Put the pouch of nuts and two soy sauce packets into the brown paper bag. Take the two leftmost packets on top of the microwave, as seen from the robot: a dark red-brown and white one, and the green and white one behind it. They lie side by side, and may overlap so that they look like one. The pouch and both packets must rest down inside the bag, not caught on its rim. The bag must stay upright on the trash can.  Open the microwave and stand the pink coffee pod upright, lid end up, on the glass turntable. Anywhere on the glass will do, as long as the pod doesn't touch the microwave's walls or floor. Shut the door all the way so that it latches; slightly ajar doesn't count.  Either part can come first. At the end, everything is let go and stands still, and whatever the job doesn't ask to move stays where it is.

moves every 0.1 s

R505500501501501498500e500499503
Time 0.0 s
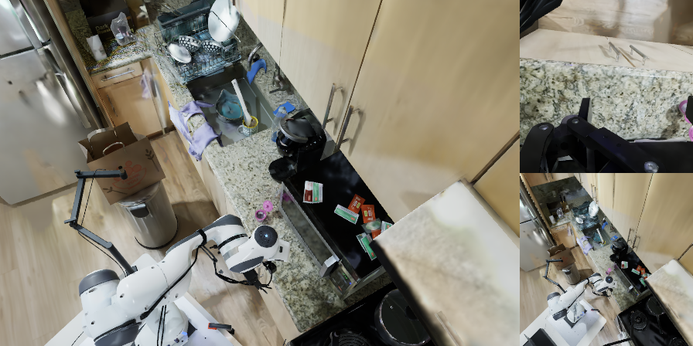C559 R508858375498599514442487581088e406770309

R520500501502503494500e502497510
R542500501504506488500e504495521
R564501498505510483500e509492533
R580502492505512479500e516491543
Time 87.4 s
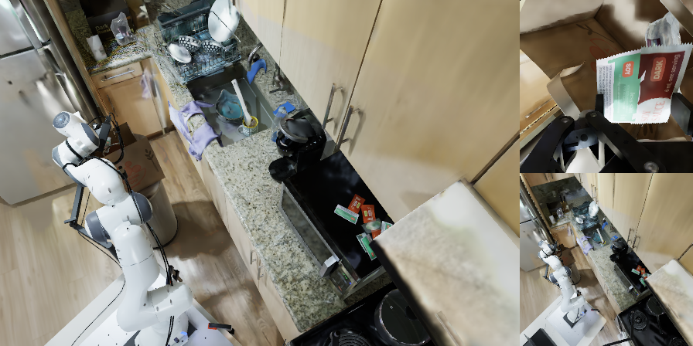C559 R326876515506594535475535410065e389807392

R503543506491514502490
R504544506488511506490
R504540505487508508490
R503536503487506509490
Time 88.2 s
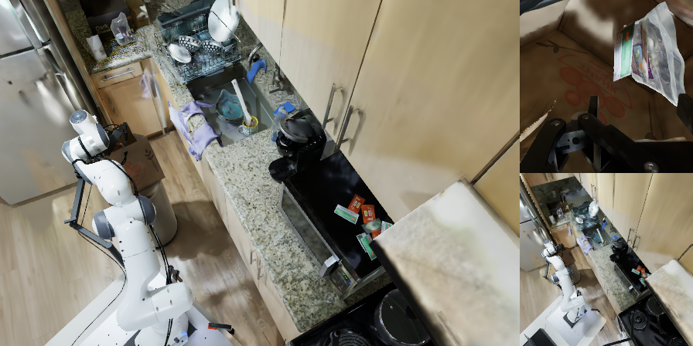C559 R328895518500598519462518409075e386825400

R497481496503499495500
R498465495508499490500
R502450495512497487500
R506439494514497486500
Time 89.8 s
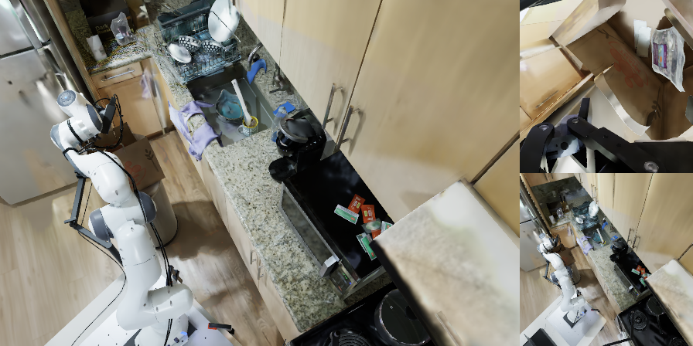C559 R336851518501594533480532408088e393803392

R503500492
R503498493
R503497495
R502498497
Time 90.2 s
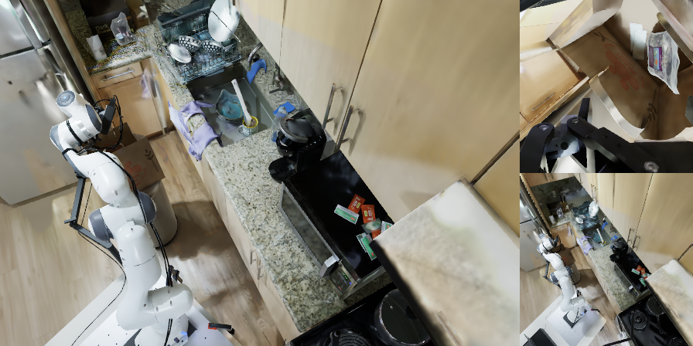C559 R336851516502595532480531407088e393802391

R502499499
R502501501
R502501502
R501501503
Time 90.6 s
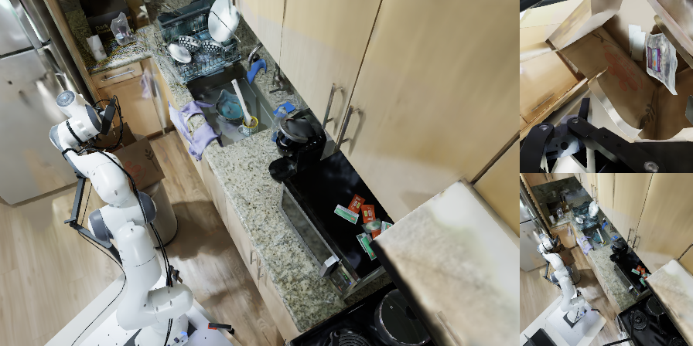C559 R337851516502595531480531407088e393801391

R500501502
R499500502
R499500502
R499500502
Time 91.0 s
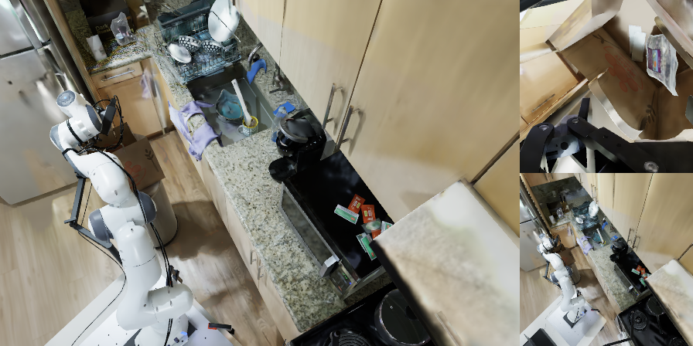C559 R337851516502595531480531407088e393801391

R499500502
R498500502
R498500502
R498500502
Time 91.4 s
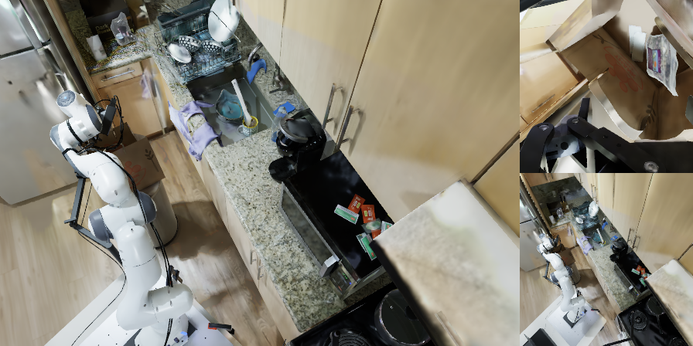C559 R337851516502595531480531407088e393801391

R498500502
R498500502
R498500502
R499500502
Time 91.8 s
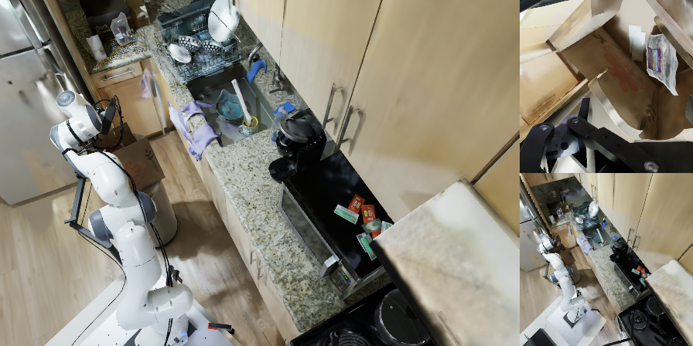C559 R337851516502595531480531407088e393801391

R499500502
R499500502
R499500502
R499501502
done
